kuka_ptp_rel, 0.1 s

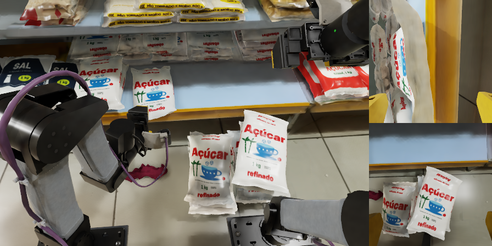R joints -12 77 97 -83 -6 -10, 271 -272 309, 46 1 -89, -1 -100 -1, 93. L joints -27 113 15 74 -6 78, 337 81 21, 86 -31 -40, -42 -2 -91, 79. Camera -49 -7 603, 54 -4 -84, -7 -100 1

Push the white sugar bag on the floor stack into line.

L: PTP_REL {A1 0.07, A2 -0.47, A3 0.00, A4 -0.58, A5 0.14, A6 0.18}
L: GRIP(78.5)
